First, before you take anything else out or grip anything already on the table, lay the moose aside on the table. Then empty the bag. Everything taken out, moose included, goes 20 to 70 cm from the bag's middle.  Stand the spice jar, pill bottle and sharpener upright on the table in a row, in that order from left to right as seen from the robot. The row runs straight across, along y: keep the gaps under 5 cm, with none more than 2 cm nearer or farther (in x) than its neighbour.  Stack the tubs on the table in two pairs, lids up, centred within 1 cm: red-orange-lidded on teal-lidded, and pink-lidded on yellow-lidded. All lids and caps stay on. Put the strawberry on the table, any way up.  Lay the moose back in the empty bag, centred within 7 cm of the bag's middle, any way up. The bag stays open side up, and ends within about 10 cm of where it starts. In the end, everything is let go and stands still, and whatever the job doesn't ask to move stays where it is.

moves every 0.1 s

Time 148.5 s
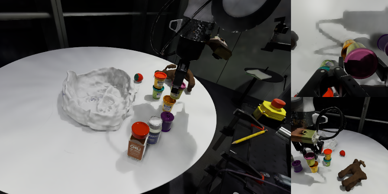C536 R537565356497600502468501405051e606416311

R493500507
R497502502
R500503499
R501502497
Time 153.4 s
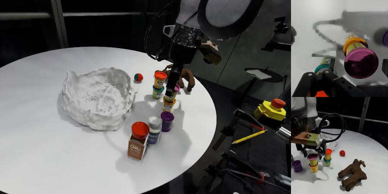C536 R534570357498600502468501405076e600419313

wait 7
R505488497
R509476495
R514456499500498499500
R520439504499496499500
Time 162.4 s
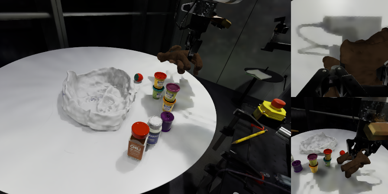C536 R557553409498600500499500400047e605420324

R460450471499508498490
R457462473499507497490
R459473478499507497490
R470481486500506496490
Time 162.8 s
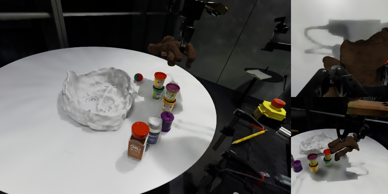C536 R543544400497600500495499400046e608418319

R471485486500506496490
R470488485500506496490
R465490483500506496490
R470491487500505496490
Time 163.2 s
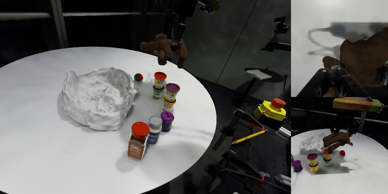C536 R534542394496600499492499400046e606418318

R468494486501505496490
R467497486501506496490
R463498483500506496490
R468498487500505496490
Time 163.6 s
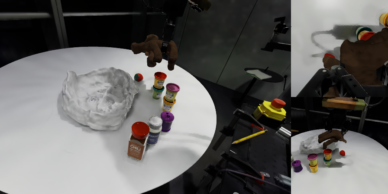C536 R524543388497600500489499401046e602419317

R466499486500505496490
R464501485500506496490
R461502482500506496490
R466501485500506497490
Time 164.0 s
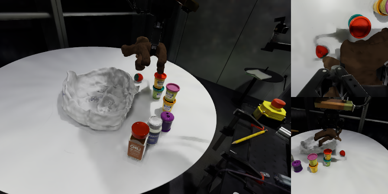C536 R514545382497600500488500401046e597421316

R465503484500506497490
R464504484500506497490
R460506482500506497490
R465504485500506497490
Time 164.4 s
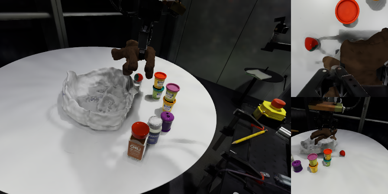C536 R504548375498600500485499401046e591424316

R464505484500506497490
R463506484500506497490
R459507481500506497490
R465505485500506497490
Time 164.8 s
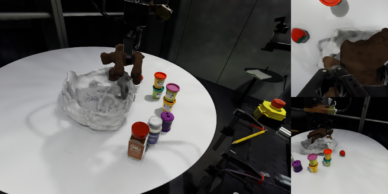C536 R494552369498600500483499401046e585428315

R464507484500506497490
R464509484500506497490
R461512482500506497490
R469508487501506497490
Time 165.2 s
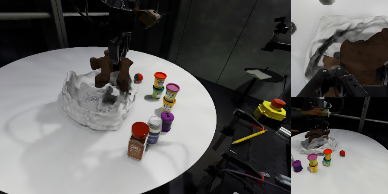C536 R485556363498600499480499402046e579433314

R472516490501506497490
R476520494501506497490e479523504
R478522497501506497490e479523505
R482516501501505498490
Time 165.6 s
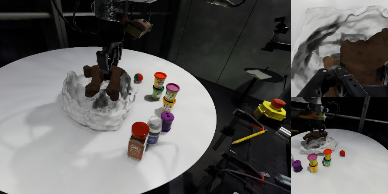C536 R479563358499600498478498403046e573438314

R487514506502504498490
R490511508502504499490
R491509508502503499490
R492508507502503500490
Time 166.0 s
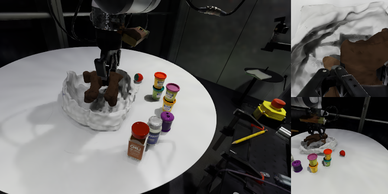C536 R478569358500600498477498403046e571442315

R492505506502503500490
R494503505502503500490
R496501504502503500490
R498500503502503500490
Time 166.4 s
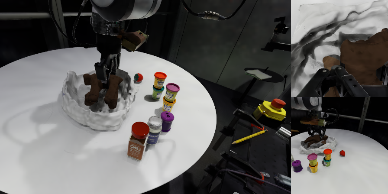C536 R478571359500600498477498403046e570443316

R500501502502503500490
R501500502502503500490
R501498502502503500490
R500496502501503500490
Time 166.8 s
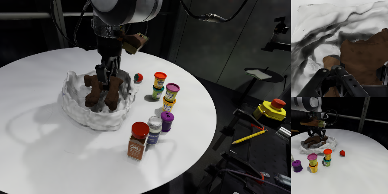C536 R479573359500600499477499403046e569443316

R499495502501503499490
R499494502501503499490
R498494502501503499490
R499494502
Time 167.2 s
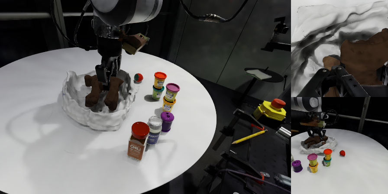C536 R479573359500600499475499403046e569443316

R499494502
R499495502
R501496502
R502497501
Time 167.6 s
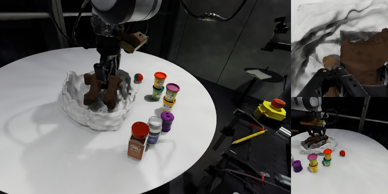C536 R478572359499600500474499404046e569443316

R503498500
R503499500
R502499500
hold
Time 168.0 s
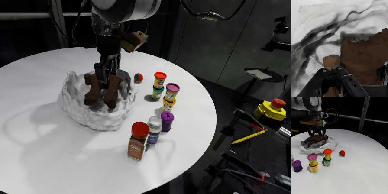C536 R478572359500600499474500403046e569443316

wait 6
R495508500
R491516501
R492522501
R493527501
R495525501
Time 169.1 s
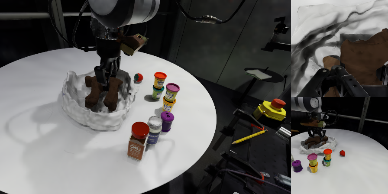C536 R479575359502600499474500403046e568445316

R495521501
R493515501501500503538
R491510501501500503538
R491508501501500503538
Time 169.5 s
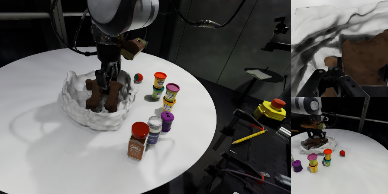C536 R479577359503600499474500403059e567446316

R492508501501500503529
R492508502501500503520
R492508502501501503511
R494508501
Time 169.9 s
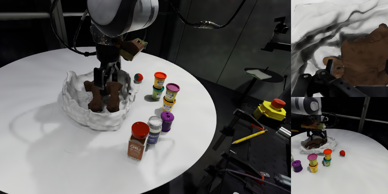C536 R478578359501600500475501403084e567447316

R496506500
R497504499
R497501499
R498499498
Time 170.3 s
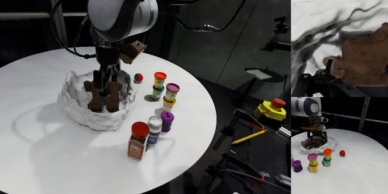C536 R478580359501600501474501403084e566448316

R498498499
hold
hold
R507489497
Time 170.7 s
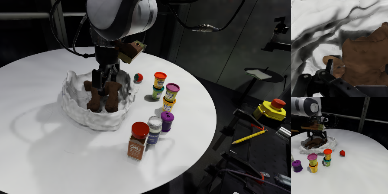C536 R477579359500600501474501404084e566447316

R512479495
R515459494
R520441493
R530429489
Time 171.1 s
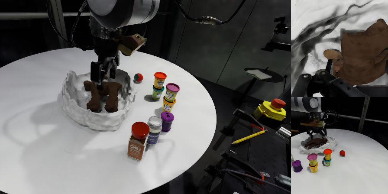C536 R476571359498600500473500404084e569443315

R540423486
R539443488500499497500
R548453485500499496500
R555462483500499496500
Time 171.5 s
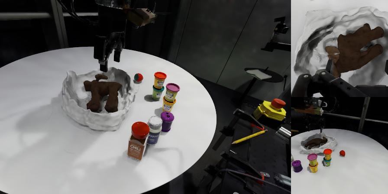C536 R481554356497600499473499404084e579432313

R553469485501499496500
R547472486501499496500
R537479490501499497500
R529487493501499497500
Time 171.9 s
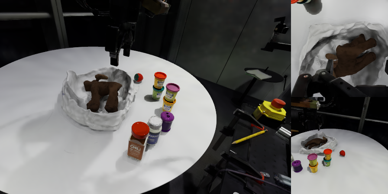C536 R489547353497600499474499404084e587426311

R523493496501499497500
R519497498501499497500
R517497499501499497500
R516497499501499497500
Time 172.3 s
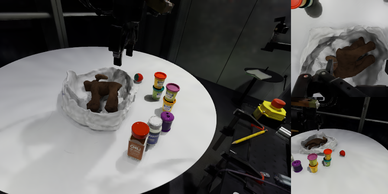C536 R491546353498600499474499403084e589424310

R514496499
R510496498
R505496499
R502498499
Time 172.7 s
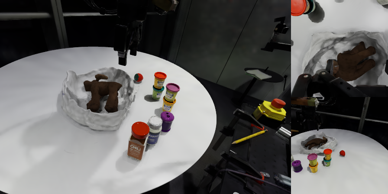C536 R495545352500600500474500403084e591423310

hold
R499501501
R498502501
R498502501
R498502501
R498502501
R498502501
R498502501
R498502501
R498502501
R498501501
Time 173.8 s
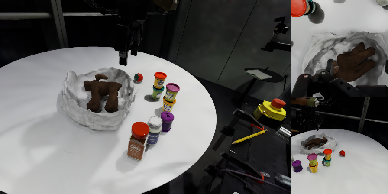C536 R495545352500600500474500403084e591423310

R497500501
R497500501
R497499501
R497499501
R498500501
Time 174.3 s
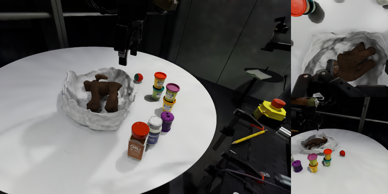C536 R495545352500600500474500403084e591423310

hold
hold
hold
hold
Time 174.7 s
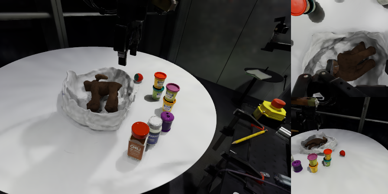C536 R494545352500600500474500403084e591423310

hold
hold
hold
hold
